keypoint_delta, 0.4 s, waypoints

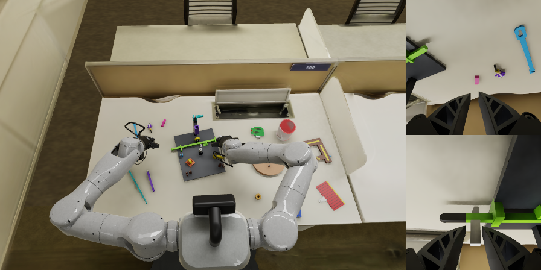R 115 1222 665, -17 72 67, -97 0 -25, 22. L -258 1137 607, 17 76 63, -97 0 26, 20. Camera 1272, 1 87 48, 100 -1 0

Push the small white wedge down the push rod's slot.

R533499509496499500505500502 L499499500496501501505501499
